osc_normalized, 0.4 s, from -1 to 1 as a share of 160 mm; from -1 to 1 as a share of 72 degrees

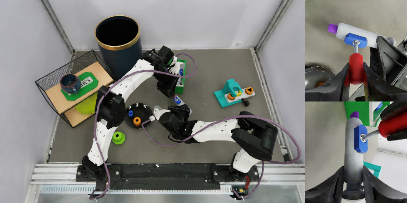R 285 -85 95, 89 -1 -45, 44 -20 88, 32. L 334 -29 141, -5 -53 -85, -59 -67 45, 22. Camera -157 31 965, 48 3 -87, 1 -100 -3

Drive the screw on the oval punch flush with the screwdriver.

[-0.003, 0.000, -0.005, 0.005, 0.005, -0.003, 1.00, -0.007, -0.003, -0.007, -0.025, -0.314, -0.512, 1.00]
